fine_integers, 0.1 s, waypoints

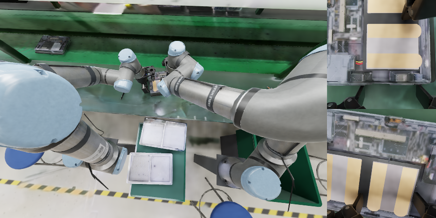R 492 23 27, -6 5 -100, 42 -90 -7, 88. L 468 183 18, 5 -16 -99, -96 -27 -1, 88. Camera 82 -3 742, 31 7 -95, 14 -99 -3
49165,2275,2663,-30038,-6674,757,8760,46754,18329,1811,24197,-18320,2143,8757

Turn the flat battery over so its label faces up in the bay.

49050,2665,3186,-30102,-6499,661,8760,46682,18395,1767,24010,-18462,2143,8759
